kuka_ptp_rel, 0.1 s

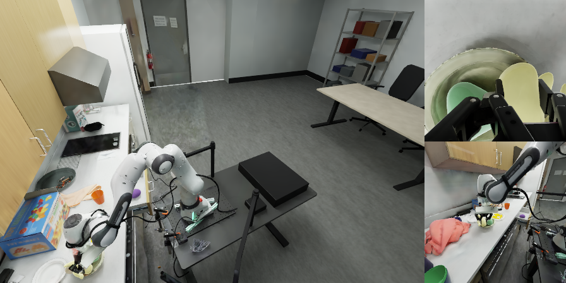R joints 15 19 -2 -115 0 143 65, 627 144 258, 16 3 -99, 77 62 14, 40. Camera 318 881 1377, -40 -71 -58, -87 49 0

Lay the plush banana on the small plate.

PTP_REL {A1 -0.20, A2 -0.01, A3 0.14, A4 -0.12, A5 0.39, A6 0.24, A7 -0.35}
GRIP(0.0)
